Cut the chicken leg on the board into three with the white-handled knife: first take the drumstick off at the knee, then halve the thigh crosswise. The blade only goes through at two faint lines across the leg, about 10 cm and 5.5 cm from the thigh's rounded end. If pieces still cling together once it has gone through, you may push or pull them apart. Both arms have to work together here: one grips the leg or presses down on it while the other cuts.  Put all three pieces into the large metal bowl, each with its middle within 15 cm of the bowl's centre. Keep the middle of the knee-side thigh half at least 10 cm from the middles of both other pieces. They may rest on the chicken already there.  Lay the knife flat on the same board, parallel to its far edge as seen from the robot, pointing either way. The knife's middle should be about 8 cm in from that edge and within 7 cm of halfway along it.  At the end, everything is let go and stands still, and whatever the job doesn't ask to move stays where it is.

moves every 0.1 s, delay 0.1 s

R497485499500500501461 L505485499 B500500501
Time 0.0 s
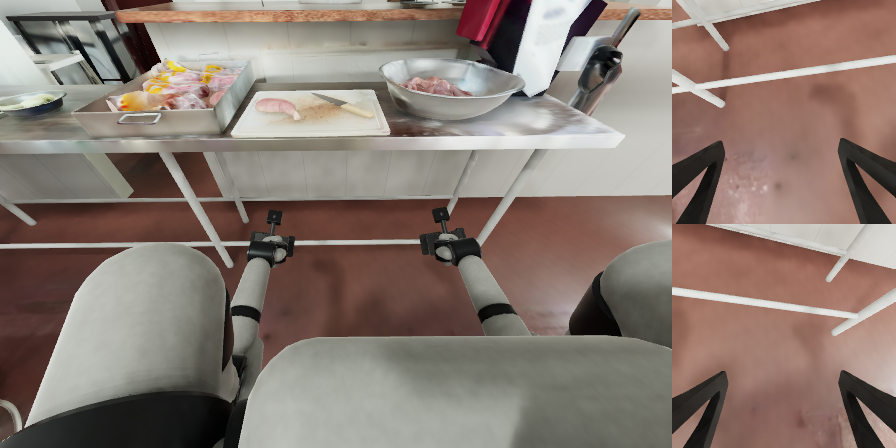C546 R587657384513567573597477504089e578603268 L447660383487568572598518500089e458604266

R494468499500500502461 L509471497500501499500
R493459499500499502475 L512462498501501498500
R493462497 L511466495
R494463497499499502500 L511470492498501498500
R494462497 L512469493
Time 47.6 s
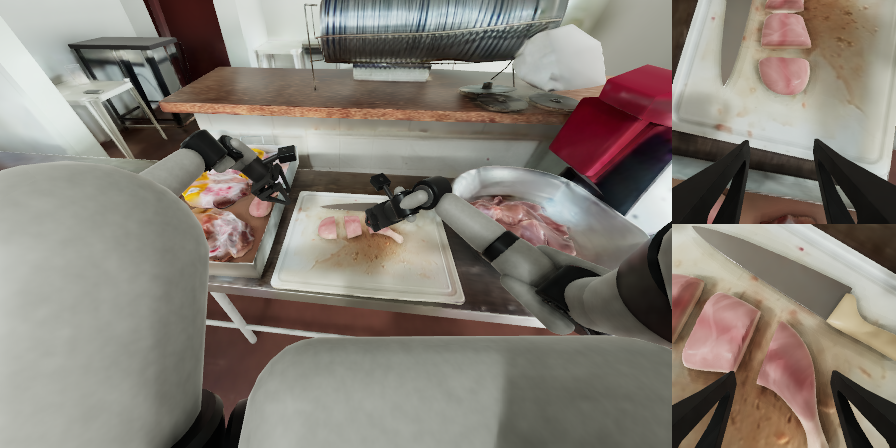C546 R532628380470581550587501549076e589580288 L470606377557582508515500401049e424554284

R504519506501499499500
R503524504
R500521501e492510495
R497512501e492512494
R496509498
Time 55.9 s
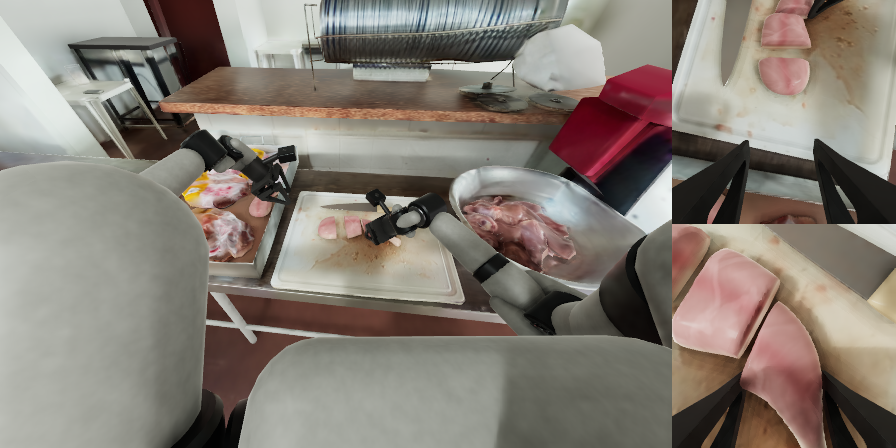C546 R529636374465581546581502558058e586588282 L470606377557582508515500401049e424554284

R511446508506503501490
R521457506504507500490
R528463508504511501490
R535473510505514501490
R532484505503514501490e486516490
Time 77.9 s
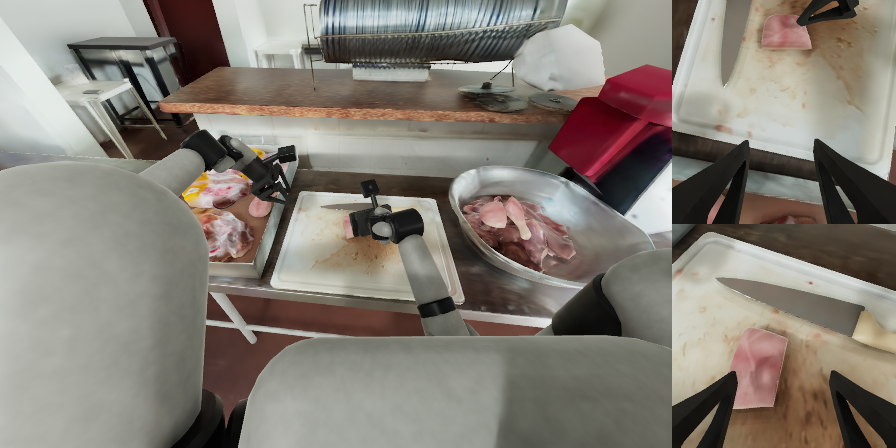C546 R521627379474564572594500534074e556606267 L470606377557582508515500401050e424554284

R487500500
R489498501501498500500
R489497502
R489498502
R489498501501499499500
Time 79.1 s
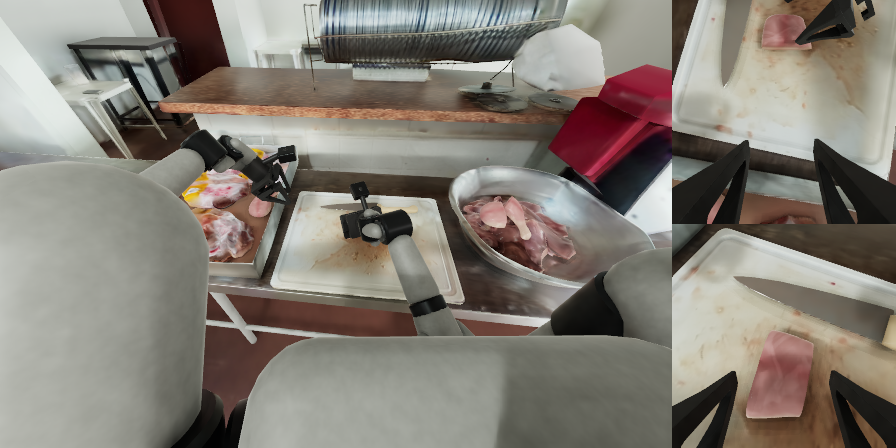C546 R514629379471565570593501537074e554605268 L470606377557582508515500401050e424554284

R498496501
R499498501
hold
hold
hold
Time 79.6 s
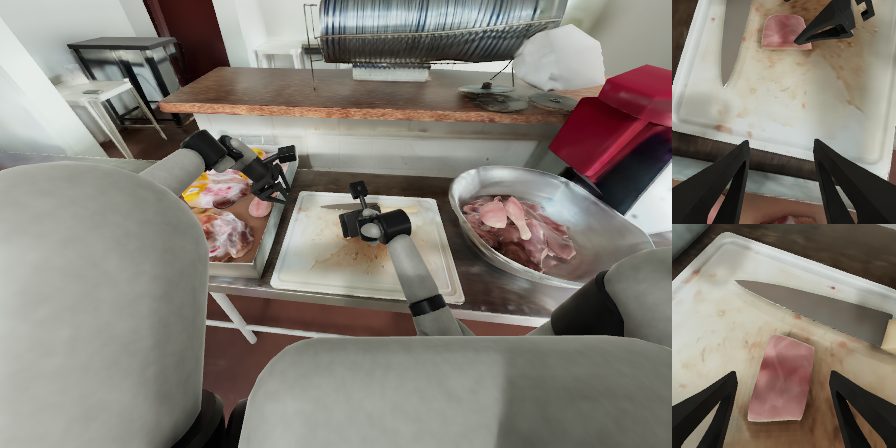C546 R514629379472565571593500537074e554605269 L470606377557582508515500401050e424554284

hold
R498507507500498500500
R496516514500495500500
R498521510499497500500
R503520505
R503515501
R503510500
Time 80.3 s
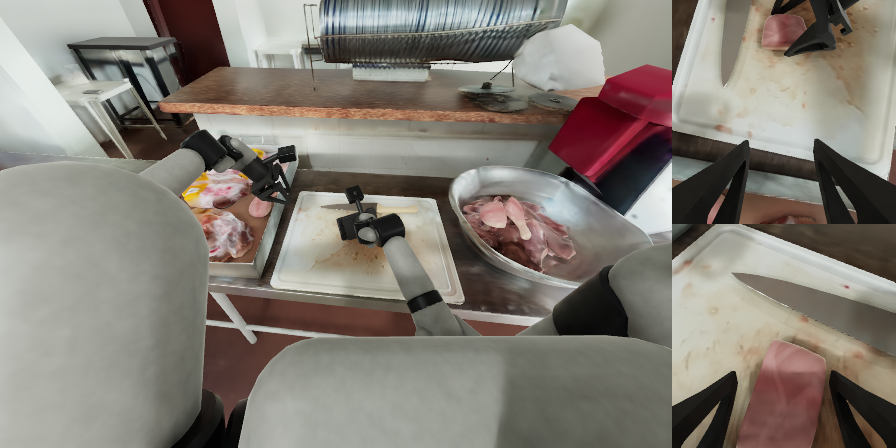C546 R512636383470564570591499541074e555604271 L470606377557582508515500401050e424554284

R502504500499500501460
R502504500499500501460
R502502500499500501460
R503503499499500501460
R504503499499500501460
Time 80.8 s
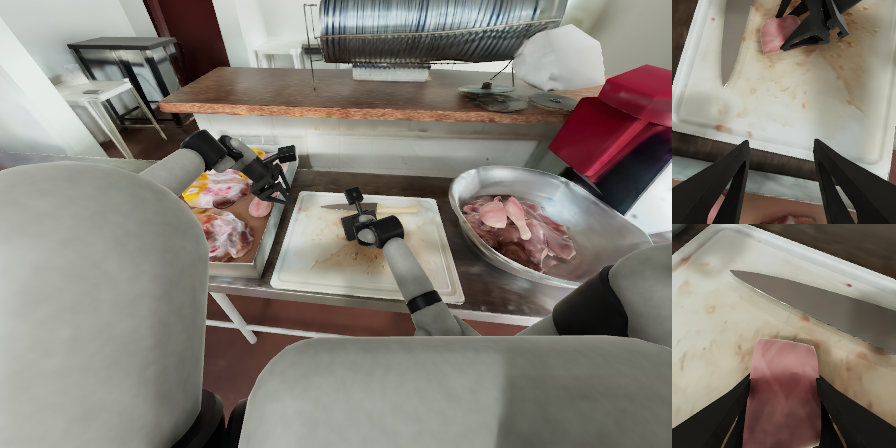C546 R511637383469564571591499541042e555604271 L470606377557582508515500401050e424554284

R504503499499500501460
R503482499501500501460
R502461500503501502490
R508452501505502503490
R513453501505503503490
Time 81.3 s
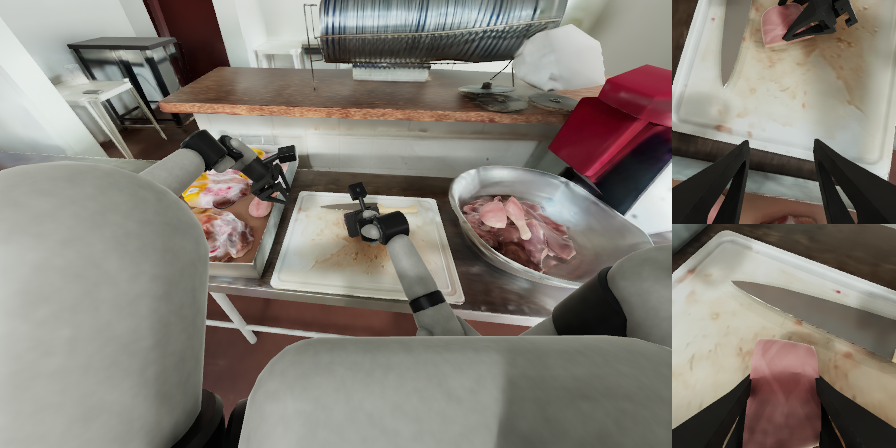C546 R513630383469562572592501540042e555605270 L470606377557582508515500401050e424554284

R523469499503506502490
R532482499501509501490
R536490498500510500490
R534493496500509501490
R534491498501509501490
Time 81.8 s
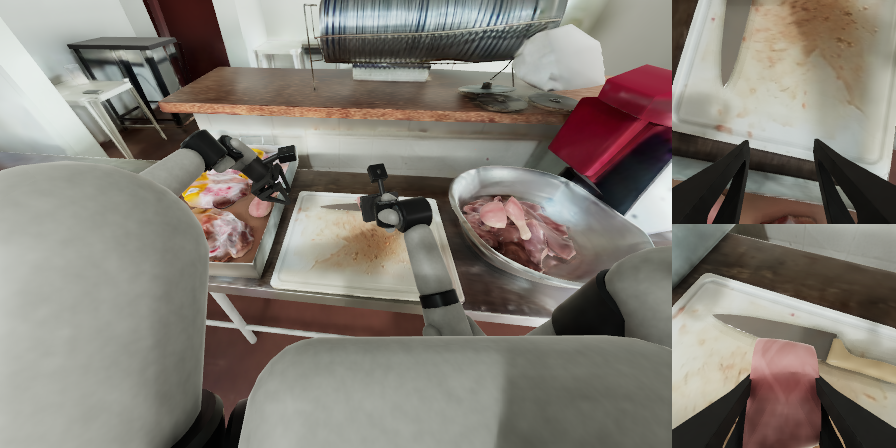C546 R526616384476558578596502529042e555605269 L470606377557582508515500401050e424554284

R535490498500509501490
R534489498500509501490
R534488498501510502490
R533488498501509502490
R532488498500509502490
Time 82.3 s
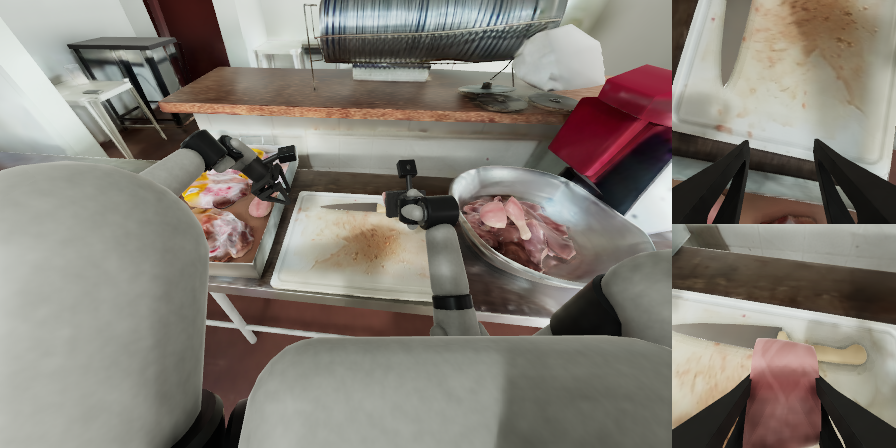C546 R546612383489558581599504511042e556606267 L470606377557582508515500401050e424554284

R533487499500509502490
R532487499501509502490
R533487499501510501490
R531487499501510502490
R532487499501509502490
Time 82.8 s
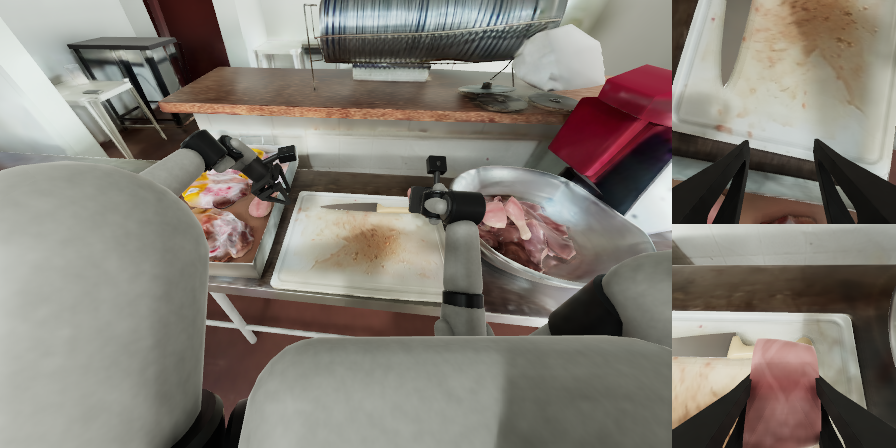C546 R562610382500558581600506496042e555606268 L470606377557582508515500401050e424554284

R534486499501509501490
R533486500501507501490
R531487501501507502490
R532489500501506501490
R529491501501505502490
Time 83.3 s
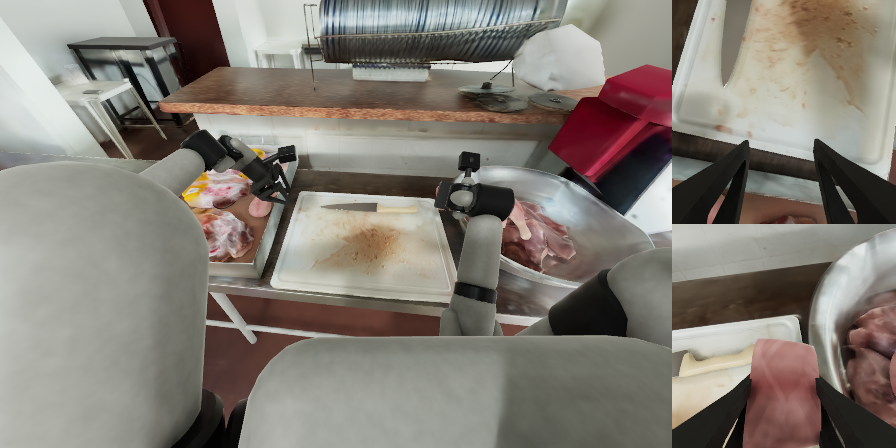C546 R581607381512559580598507480042e555605271 L470606377557582508515500401050e424554284

R531493500500504501490
R532495500500504501490
R531495500500503501490
R533495500500504501490
R533494500500504501490
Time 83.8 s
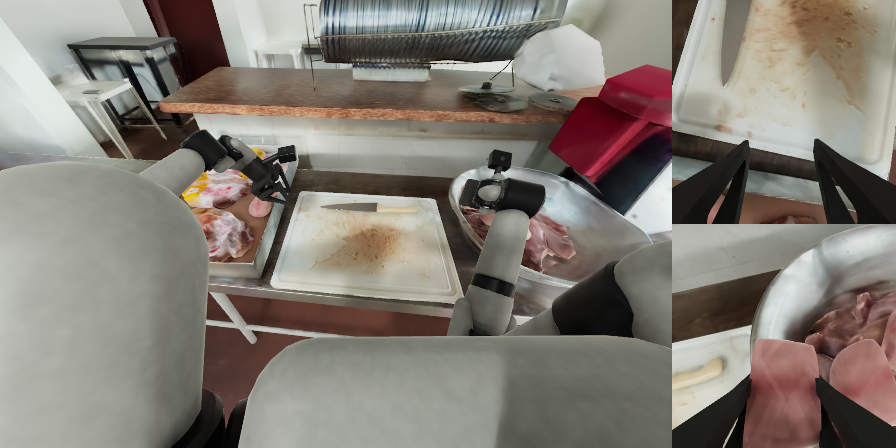C546 R598606380518560578595510470042e559603275 L470606377557582508515500401050e424554284

R532494501500504500490
R532494501500504500490
R532494501501503501490
R534493500501504500490
R534492501501504500490
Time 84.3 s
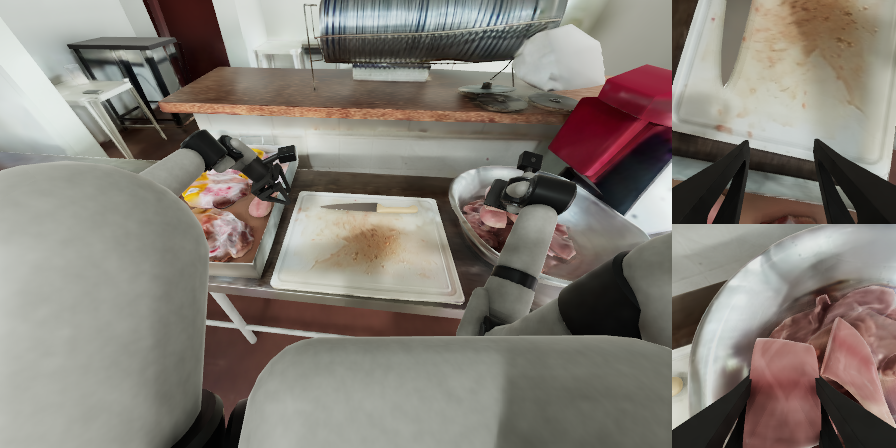C546 R618607379525562574591511461042e565600279 L470606377557582508515500401050e424554284

R534492502501504500490
R535491502501504500490
R534491501500504500490e520488507
R534491502501504500490e520487507
R538490500501505499490
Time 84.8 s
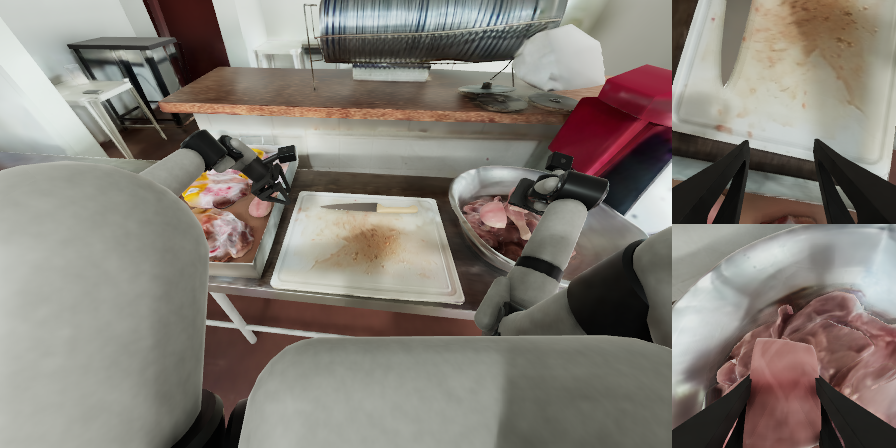C546 R634607379528563572588513454042e572595283 L470606377557582508515500401050e424554284

R539491499500505499490
R536491501500504499490
R536490502500504499490
R533498503500504501490
R531505504499503502490
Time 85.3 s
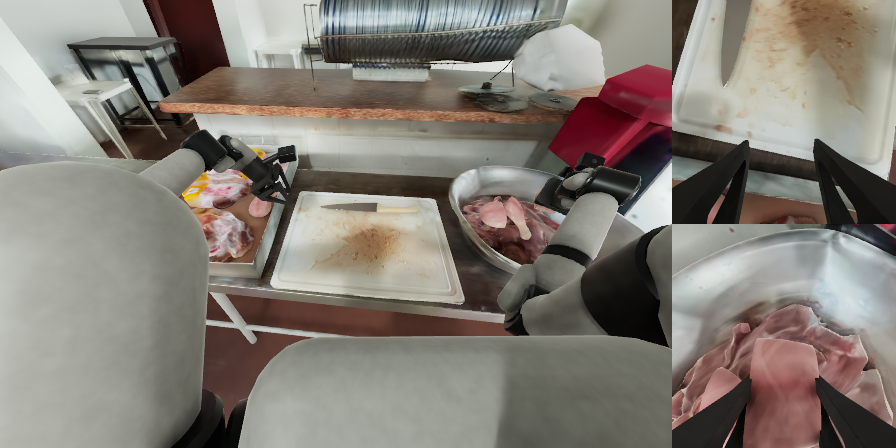C546 R651608377534566567583512446042e580589286 L470606377557582508515500401050e424554284

R522515506498501502490
R516518507497500503490
R512521508497500504490
R513520509497500503490
R509511506
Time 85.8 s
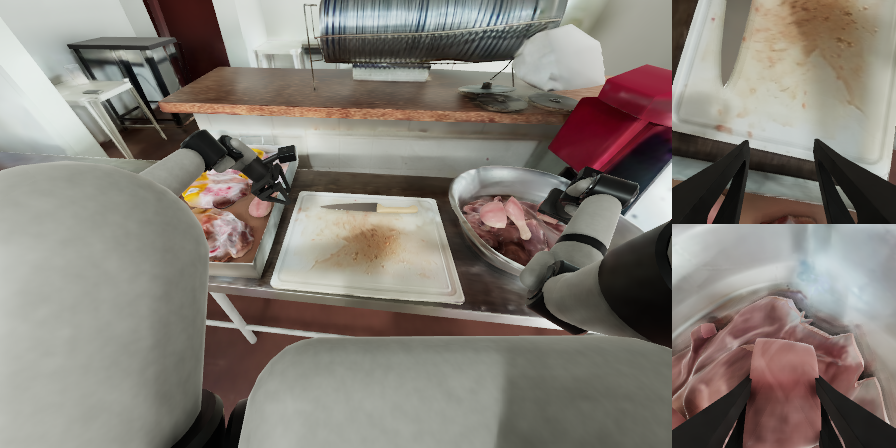C546 R661621380531572562581514443042e586580291 L470606377557582508515500401050e424554284

R504507501
R502504500500500500518
R501504499499500500518
R500503498499499500516
hold
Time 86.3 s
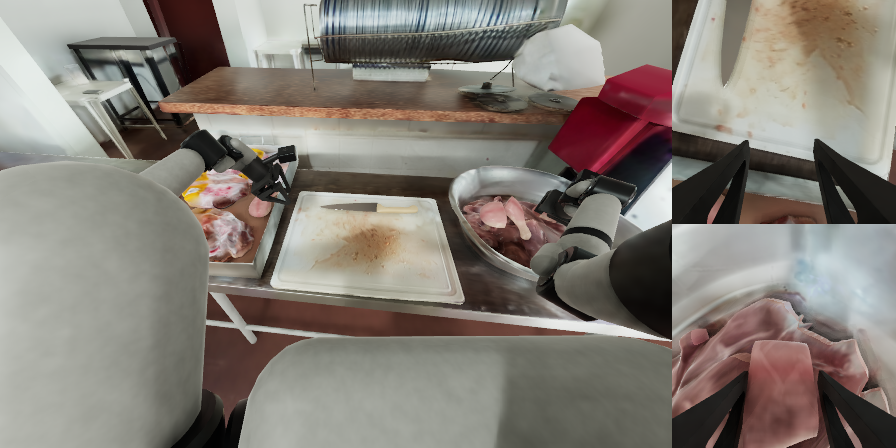C546 R662623381531572562581515443056e588576293 L470606377557582508515500401050e424554284

R500486495502500497500
R498473492504500496500
R494471490504499497500
R493477487503499498500
R495477485503500497500
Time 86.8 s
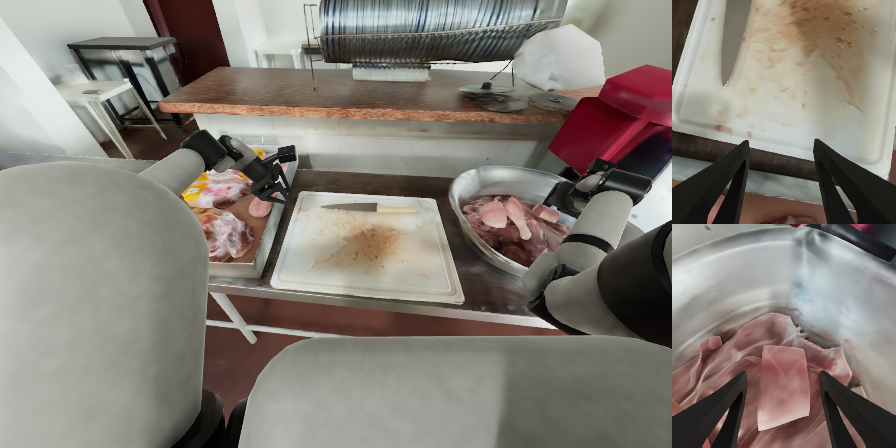C546 R661611377535567566582512444057e586583289 L470606377557582508515500401050e424554284

R496475486504500497500
R496486493
R498498497
R497504499
R497503499
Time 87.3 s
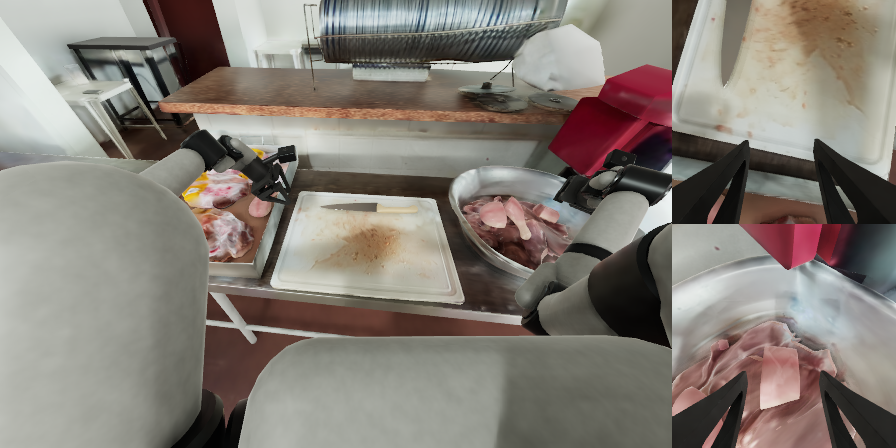C546 R661604374537563568582511445057e584587286 L470606377557582508515500401050e424554284

R497502500
R498501500
hold
hold
hold
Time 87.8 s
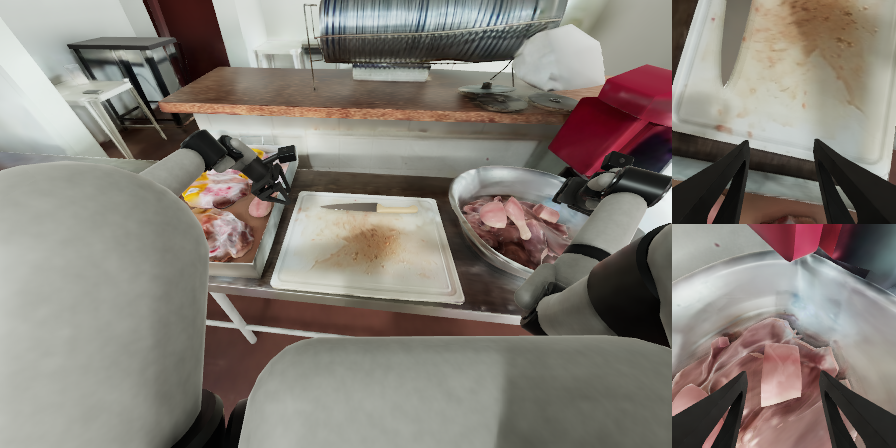C546 R660605374537563568582512445057e584587286 L470606377557582508515500401050e424554284

hold
hold
hold
hold
hold
